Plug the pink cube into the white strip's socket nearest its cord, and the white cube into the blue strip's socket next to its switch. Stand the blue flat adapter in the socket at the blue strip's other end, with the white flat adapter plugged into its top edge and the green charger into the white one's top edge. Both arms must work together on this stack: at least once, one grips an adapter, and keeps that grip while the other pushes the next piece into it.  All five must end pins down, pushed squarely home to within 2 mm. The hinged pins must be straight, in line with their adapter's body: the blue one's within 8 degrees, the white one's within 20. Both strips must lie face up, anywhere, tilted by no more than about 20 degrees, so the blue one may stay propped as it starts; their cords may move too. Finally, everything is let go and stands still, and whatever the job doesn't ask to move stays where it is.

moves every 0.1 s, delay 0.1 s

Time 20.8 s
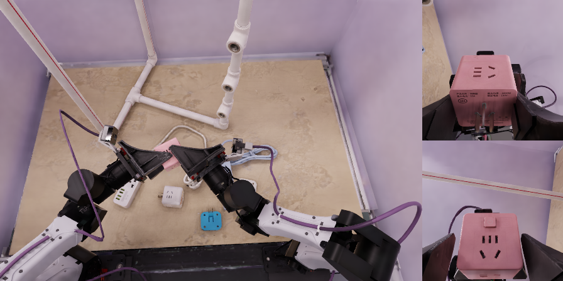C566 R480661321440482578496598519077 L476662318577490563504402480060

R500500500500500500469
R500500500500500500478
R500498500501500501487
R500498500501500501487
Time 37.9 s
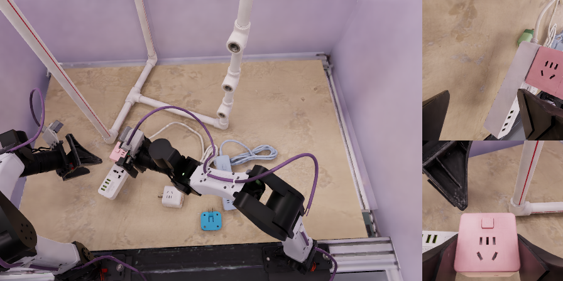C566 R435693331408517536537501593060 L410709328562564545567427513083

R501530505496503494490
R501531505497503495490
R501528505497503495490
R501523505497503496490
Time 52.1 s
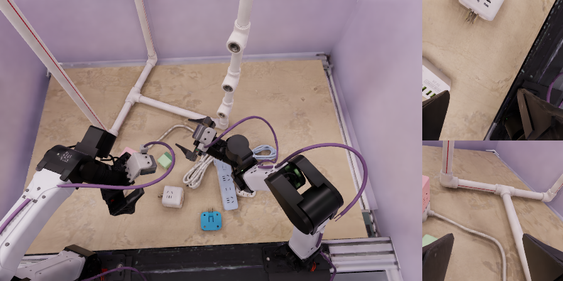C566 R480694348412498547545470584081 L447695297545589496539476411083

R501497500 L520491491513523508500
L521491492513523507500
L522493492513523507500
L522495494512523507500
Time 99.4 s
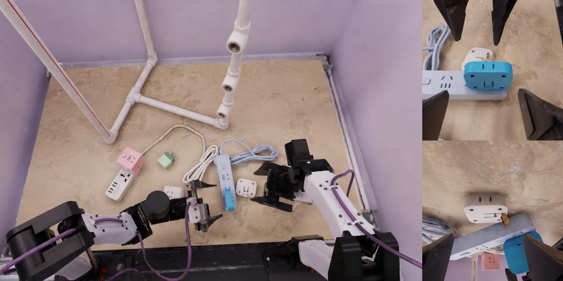C566 R538717310466594506479498402081 L509706298597516520516523404085

R498509500
R497516501501500499500
R496521502
R497519505
R498516507
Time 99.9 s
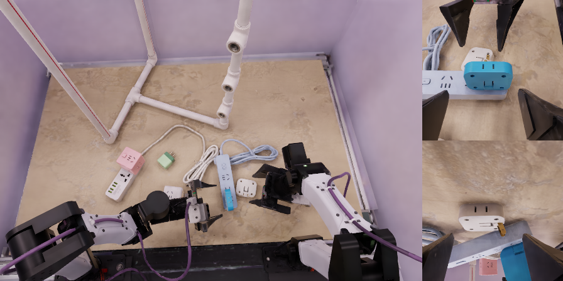C566 R537720308467594505480498402081 L509706298597516520516523404085

R498513507
R498511506502500500500
R498511505
R498511504
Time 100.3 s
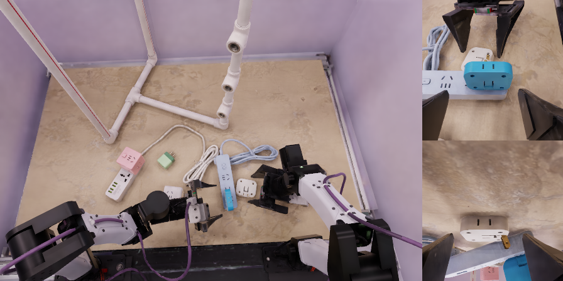C566 R536725310467594507479500402081 L509706298597516520516523404085

R498511504
R498508503
R499505503
R499502502
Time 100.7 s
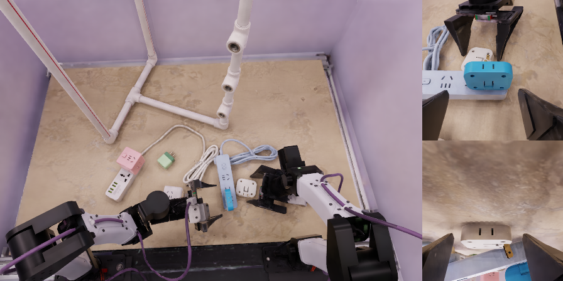C566 R536727310467594507479501402081 L509706298597516520516523404085

R500502500
R500502500
R500502499
R500502499
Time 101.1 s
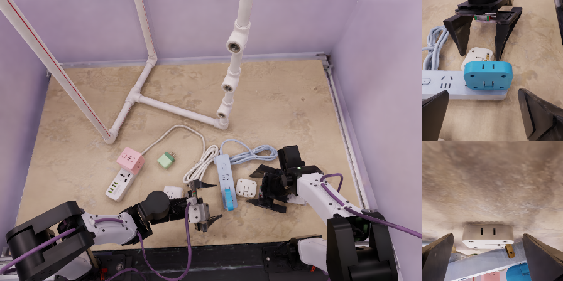C566 R536727311467594508479501402081 L509706298597516520516523404085

hold
hold
hold
hold
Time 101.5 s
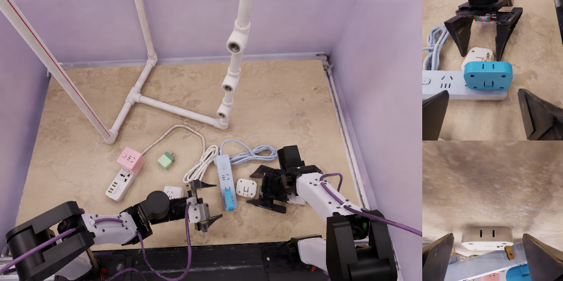C566 R536728310467594507479500402081 L509706298597516520516523404085

hold
R500500500500500499462
R500500501500500499462
R500500500500500499473
R500500500500500500488
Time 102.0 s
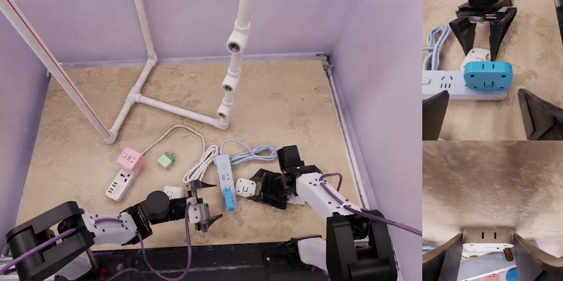C566 R536728310468594507479500402056 L509706298597516520516523404085

R500500501500500500488
R500500500500500500488
R500500500
R500499501
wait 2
R501486504502495501490 L488482500504505498500
R501473507504491503490 L477464501509510496500
R502468511506486504490 L467455501512513495500
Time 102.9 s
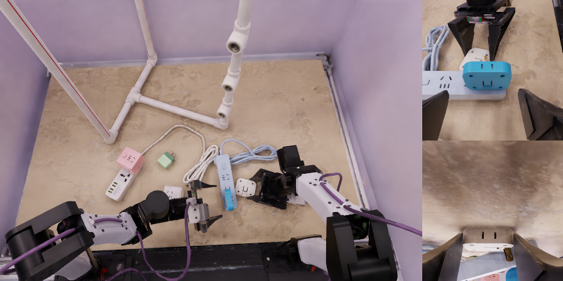C566 R536727310468594506480500402056 L508705298597516519515524404085

R502469514509482506490 L466452499515514494500
R500474510508481507490 L470468492513516497500
R498478507508479508490 L468484489511516501500
R497477507508478509490 L466488489510516501500
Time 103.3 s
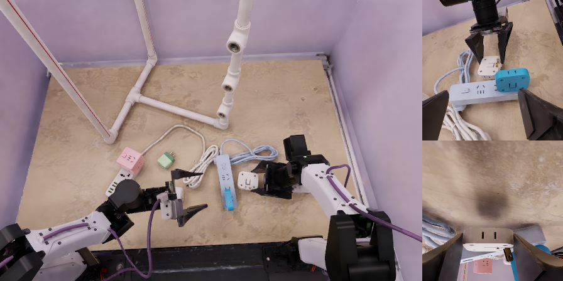C566 R537721315465593508492506400056 L498687301599504512509538408085

R496476508509479509490 L467487490510515501500
R496473509510479509490 L464489489512515500500
R495472509511478510490 L461495489512516500500
R495474508510480509490 L464500490510514500500
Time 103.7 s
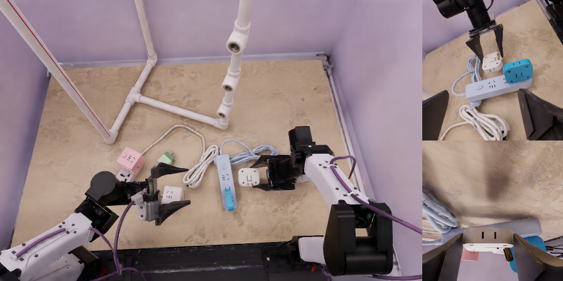C566 R537717318459591507507511401056 L488681301600502503502548413085

R495472509511478510490 L478504488506512500500
R494469509512476511490 L492506484502510501500
R493464511514474512490 L499505486500508501500
R492462510516474513490 L500504492500504501500
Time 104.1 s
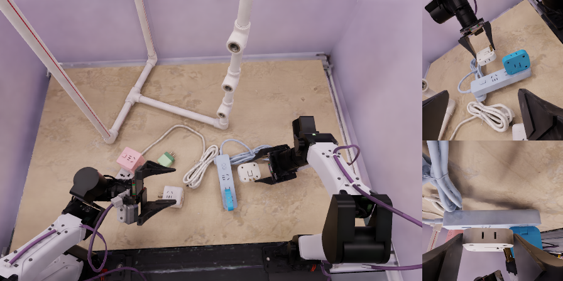C566 R537710322452587506526521406056 L479680300600501494495557418085

R489461507516473513490 L500504495
R488460505516473513490 L500504497
R486459504517474514490 L499504498
R484459502517474514490 L500504498
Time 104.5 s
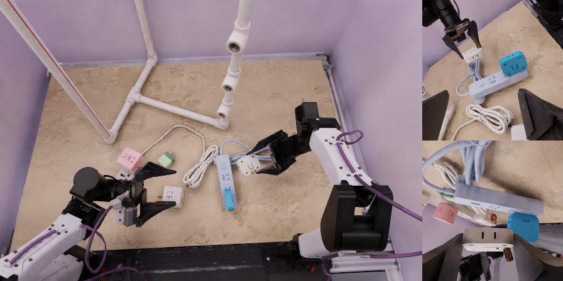C566 R535701326443582505544536418056 L479680299600501492493558419085

R480460498518474515490 L500503498
R478460497518474515490 L500502499
R474461495519474515490
R472461494519475515490
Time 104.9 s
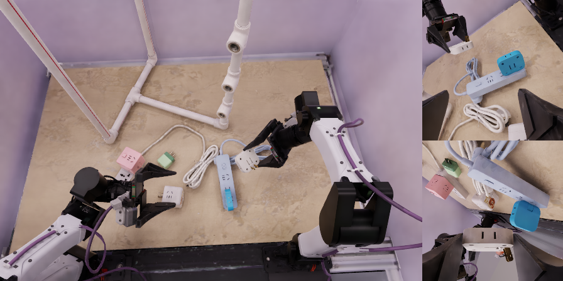C566 R531692327435576503557551435056 L479681298600502491492556418085

R470463492520476516490
R469464490521477516490
R467466488522478517490
R467466488523479517490
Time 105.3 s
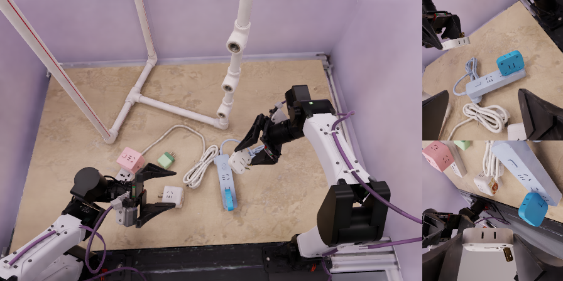C566 R525686325429570500562563454056 L479681298600502491492556418085

R465465488526479518490
R465466487528480518490
R464470485529480519490
R464475483528481519490
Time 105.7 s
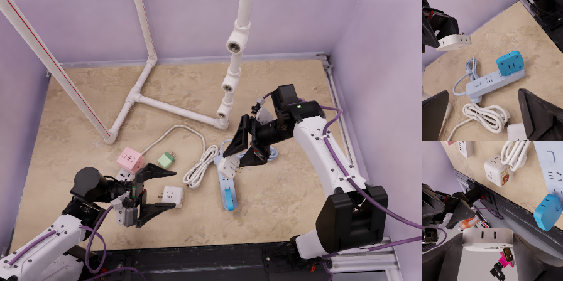C566 R514681321421562496561577480056 L479681298600502491492556418085

R464480483527481519490
R464481484528481519490
R464483484529482520490
R464484483530482520490
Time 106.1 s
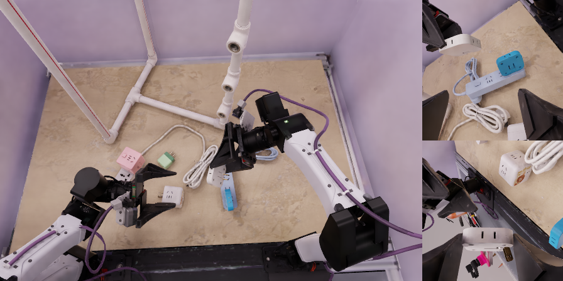C566 R505680314416553493553585505056 L479681298600502491492556418085

R466485484529484520490
R468484487527485519490
R473483490524488518490
R477483492521490516490
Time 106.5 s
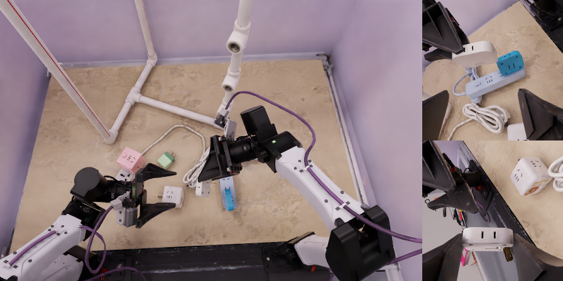C566 R496682308411545491541586529056 L479681298600502491492556418085

R481483493518491515490
R485483494516492513490
R487483494514493512490
R489484493512493511490
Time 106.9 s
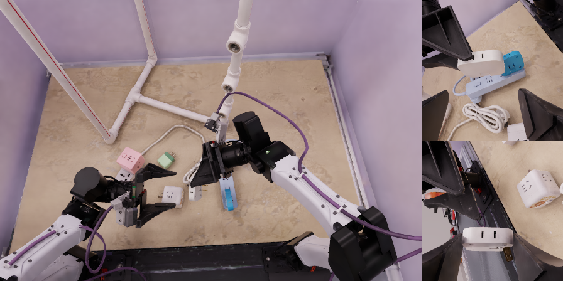C566 R491683306409540490533585541056 L479681298600502491492556418085

R489485492511493511490
R490485492511493510490
R492485493510494510490
R494484494509495509490
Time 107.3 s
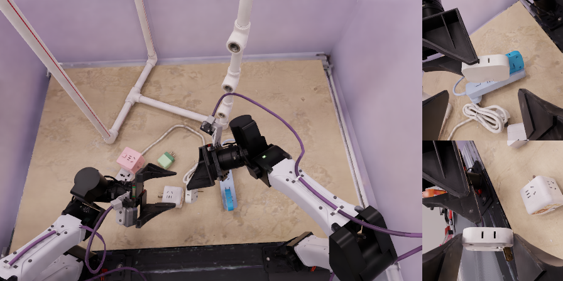C566 R488683305408537489528584546056 L479681298600502491492556418085

R496484496508495508490
R497483496507496507490
R498484496506496507490
R498484496506496507490
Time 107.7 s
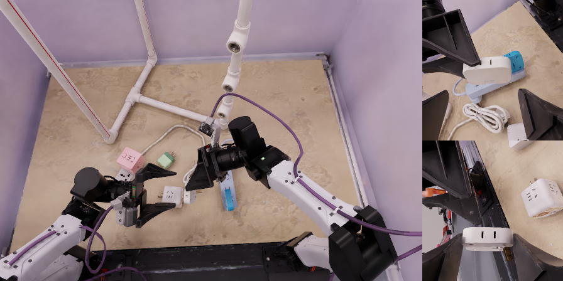C566 R487683304407536489527583548056 L479681298600502491492556418085

R498484496506496507490
R499486496505496506490
R500491496503497504490
R500496497501498502490
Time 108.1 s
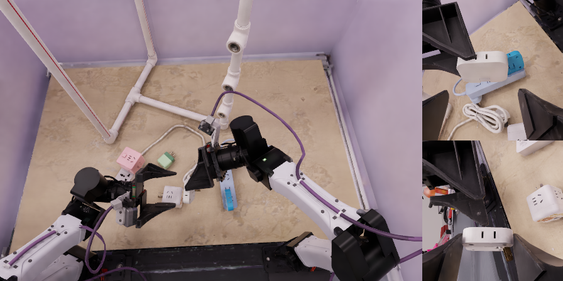C566 R487680304406532489521582553056 L479681298600502491492556418085

hold
hold
R500502500
R500502501
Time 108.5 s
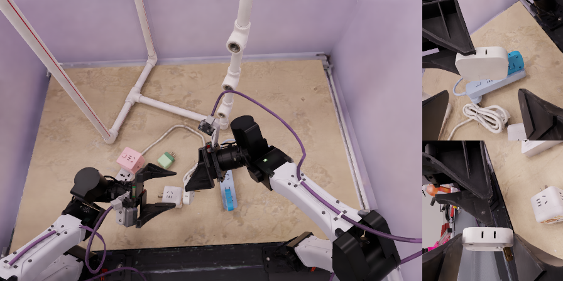C566 R487679303405530488519582553056 L479681298600502491492556418085

R500502501
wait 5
L509500499499500500500
L516500498498501500500
L521499498497501500500
L515498503
L513493506
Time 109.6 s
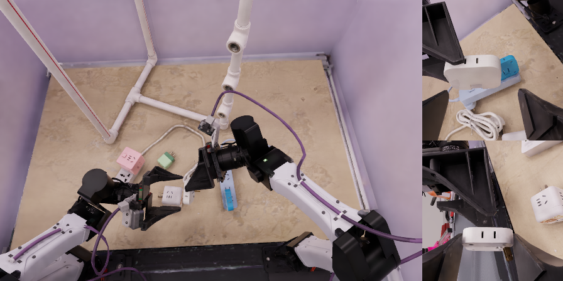C566 R487679303405530488519582553056 L483683296599503488489554417085

L512489507500498498500
L514488506
L513487506
L513486506501499498500
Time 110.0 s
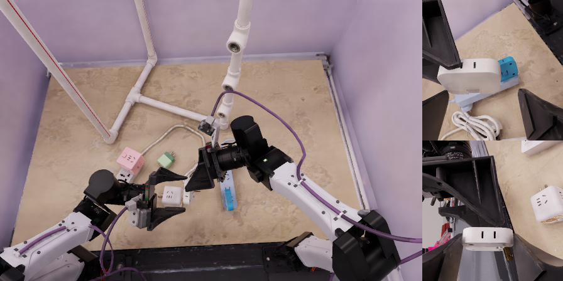C566 R487679303405530487519583553056 L486684296599503490490552415085

L514484504501501497500
L516483502501502497500
L514483501502503497500
R498498500 L512481499503504496500
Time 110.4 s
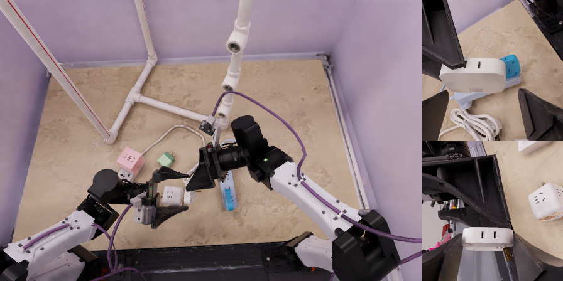C566 R488680304406532489522583551056 L488685298600504493492549413085

R497496498503498502490 L511480498504504496500
R497496498503498502490 L510480497505505496500
R497496497502498502490 L510480497505505496500
R497496497502498502490 L510480497505505496500
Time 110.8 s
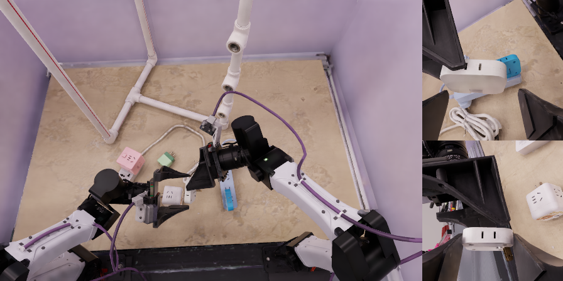C566 R488680304406532489523583551056 L488686298600504494493548413085

R497496497502498502490 L510480497505505496500
R497496497502498502490 L510480497505505496500
R497496497502498502490 L510480497505505496500
R497496497502497502490 L510480497505505496500
R497496497502498502490 L510480497505505496500
R497496497502498502490 L510480497505505496500
R497496497502498502490 L510480497505505496500
R497495497502498502490 L500500500500500500500
R497495497502498502490
R497495497502497502490
R497495497502497502490
R497495497502497502490 L501499499500501500466
R497495497502498502490 L501499499500501500466
R498495498502498502490 L501500498500502500475
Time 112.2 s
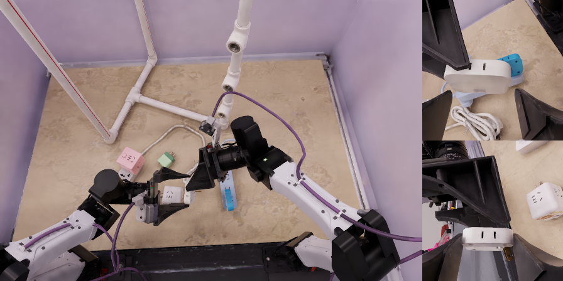C566 R487681303406533488522583551056 L488685299600504496495549413070

R499494502503499503490 L501501495499503501488
R499494502503499503490 L501501495499503501488
R499494501 L501498497500502500495
R499495500 L502497497
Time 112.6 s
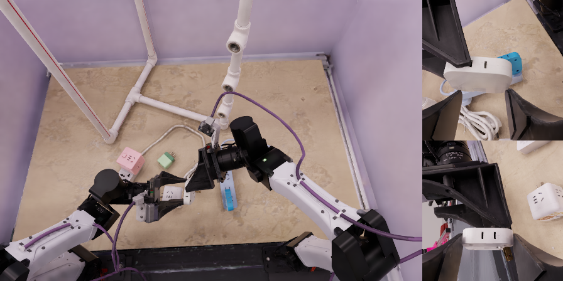C566 R487681303406532488522582553056 L488686299600505496495547412053

R499495500 L502497497
R499496500 L501497497
R499496500 L501497497
R499496500 L501497497
R500496500 L502497497
R500496500 L502497497
R499496500 L501497497
R499496500 L501497497
R499496500 L502497497
R499496500 L502497497
R500496500 L501497497
R499496500 L501497497
R499496500 L501497497
R499496500 L502497497
R500496500 L502497497
R500496500 L501497497
R499496500 L501497497
R499496500 L502497497
R499496500 L501497497
R499496501 L501497497
R500496500 L502497497
R500498500500500500490 L501497497
R500501500 L502497497
R500501500500500500524 L501497497
R500501500500500500524 L502497497
R500501500499500499520 L501497497
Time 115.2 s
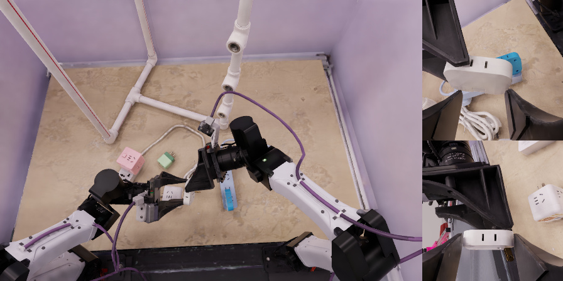C566 R486680303406531487519582554068 L488686298600505495493547412052

R504505501497502497500 L500497502
R505506501496502497500 L499497505
R504506501496502497500 L499497505
R504506500497502497500 L499497505
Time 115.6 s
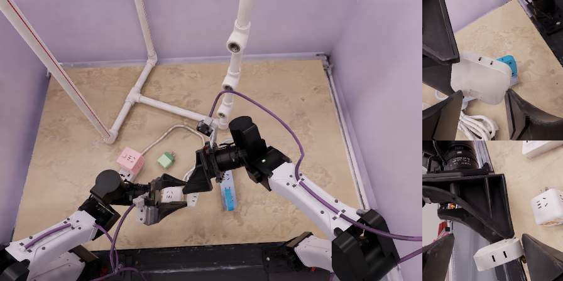C566 R486679303405530487518581555079 L488686297600505493491547412052

R511502501497502497500 L497485515502495499500
R519499502498502497500 L496474524504491499500
R525495503 L494463532505488499500
R520490501 L495471526504489499500
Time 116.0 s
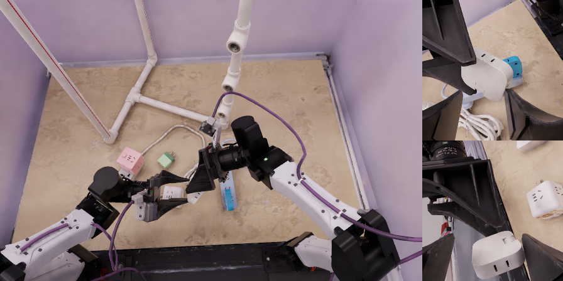C566 R489681304406533488523583551079 L488682300600504495494549413052

R519484499503498502500 L493481530501488501500
R520482498503497503500 L492491534499487503500
R525483499503497502500 L490488543500486503500
R520485498503498502500 L493490536500488502500
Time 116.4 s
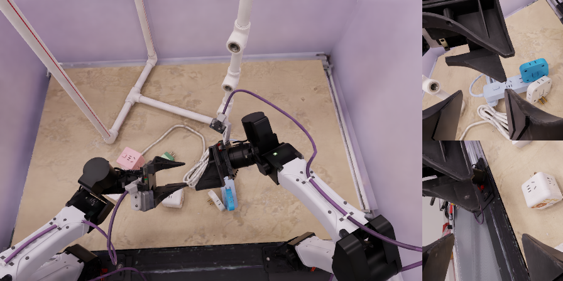C566 R495679305407534489524583550079 L486672308600502505503554416052

R523480495504500499500 L493499538500488502500
R526476492504501496500 L492507539499488503500
R530471494505503494500 L491507543500487502500
R526475494504503494500 L491504539501488502500
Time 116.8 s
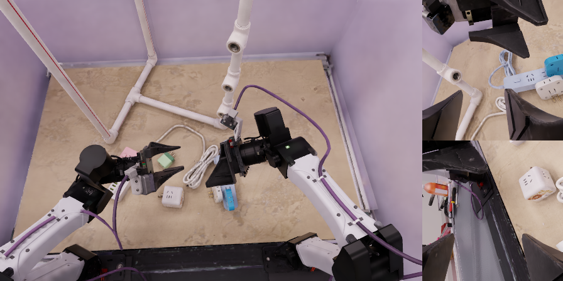C566 R502674306407535491526582552079 L483669319599503516511555418052

R524492491502503493500 L495502525501492501500
R522505491500503492500 L498500514502495500500
R521510493500503492500 L499500508501497500500
R518509495502502493500 L499501507501497500500
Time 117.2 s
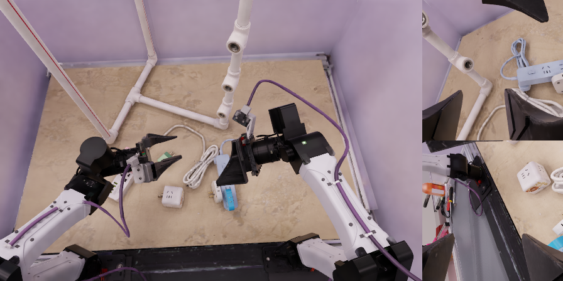C566 R509670305408539494531580552079 L482670325597504522516556419052

R515507496503502494500 L499501507
R514506497503501495500 L499501507
R513505498503502495500 L499501506
R513506498503502495500 L499499505
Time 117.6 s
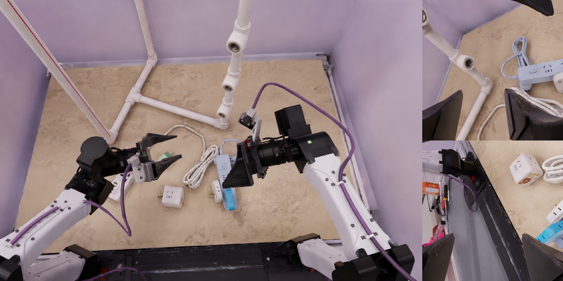C566 R513672304410543496535578552079 L482671326597505523517556419052

R512505498502502495500 L499497503
R510504498502501496500 L500497501
R507503498502501497500 L500498500
R505502498502500497500
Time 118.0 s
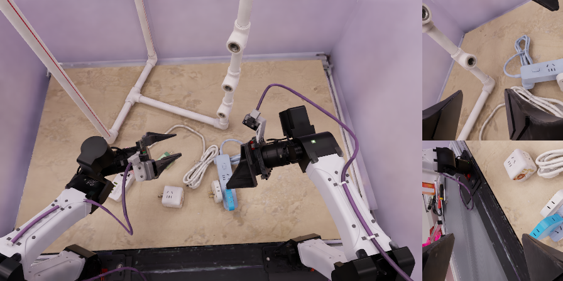C566 R515673304411545497537577552079 L481671327597504525518556419052

R504501499502501498500
R504501499502501498500
R503501500
R503501500
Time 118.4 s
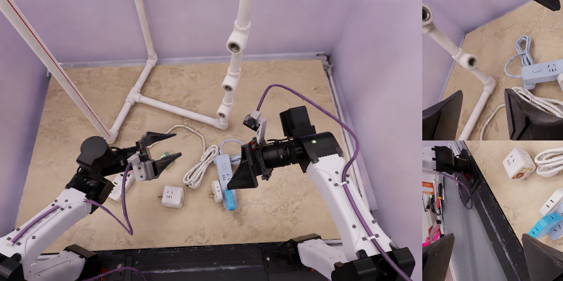C566 R516674304411546497538576552079 L481670327597504525518557420052

R502501500
R501502500
hold
hold
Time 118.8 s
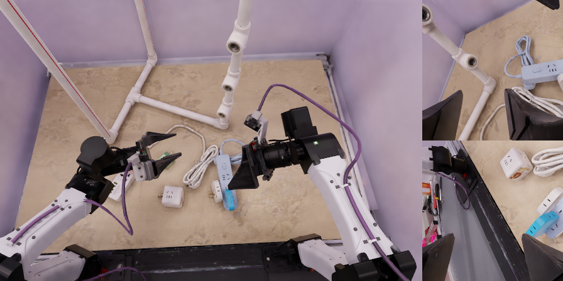C566 R516674304412547499539575553079 L481670327597504525518557420052

hold
R507500495504504496500 L510507491493500501508
R515499490509508493500 L520514482486500503508
R520505487513511491500 L526524476480499505515
R522511488514514490500 L528533474475498507510
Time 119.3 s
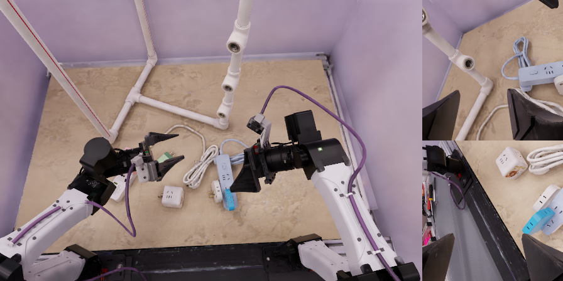C566 R519673302413550505543570557079 L485672325597506524517554417060

R515514495508511492500 L516527485479496506507
R508511503503508495500 L514532487479495507510
R503506509500505498500 L515537487478494508510
R501505510499503499500 L515533487481496507507
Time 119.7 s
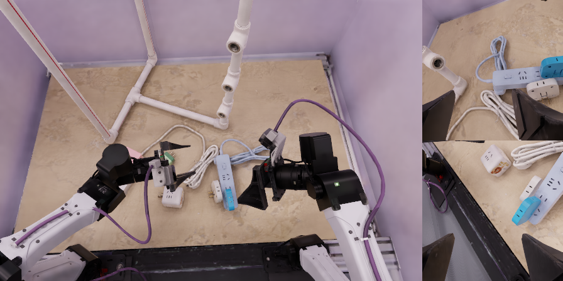C566 R523675297418554518552559561079 L491679319596514523515540410073

R500505508498503500500 L516536485480496508511
R500504507 L515537486480495509510
R499503505 L514532487482495508508
R500501503 L515535486482495509500
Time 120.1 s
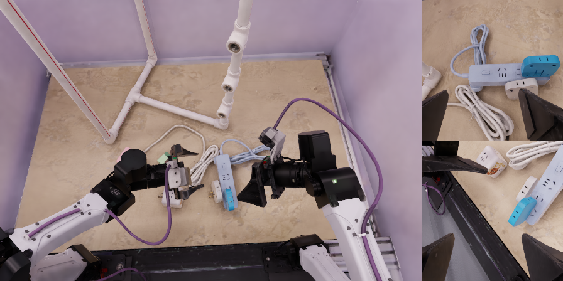C566 R523676299419555519554560559079 L497688314595524521515526405086

L513533488483495509500
L514533488484495509500
L509525490488496507500
L506521492490496506500
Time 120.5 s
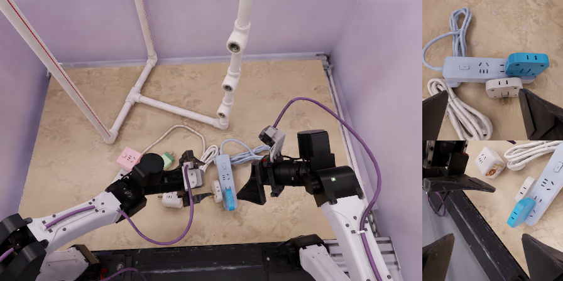C566 R523677300419555519555560558079 L502698311592534520516513402086

L505518493492496505500
L506518493492497506500
L506519492492498506500
L504516493493498505500
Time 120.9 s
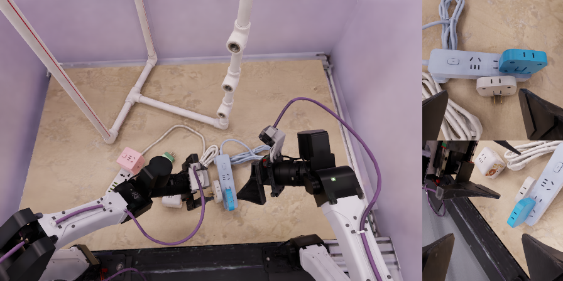C566 R523677300419555520555560558079 L503702310590539520518509402086

L504513494494498504500
L503513493494498504500
L504513493494498504500
L504513493494498504500
